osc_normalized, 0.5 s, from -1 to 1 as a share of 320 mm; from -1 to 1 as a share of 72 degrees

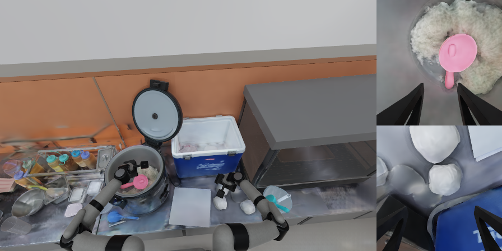R 454 -300 157, 13 -9 -99, 56 83 0, 89. L 518 286 305, 29 -2 -96, -94 -20 -28, 44. Camera -40 -38 1305, 68 -3 -73, -6 -100 -2

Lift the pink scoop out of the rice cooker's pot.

[0.000, 0.000, 0.000, 0.000, 0.000, 0.000, -0.99, 0.031, -0.003, -0.105, 0.000, -0.002, 0.001, -0.01]
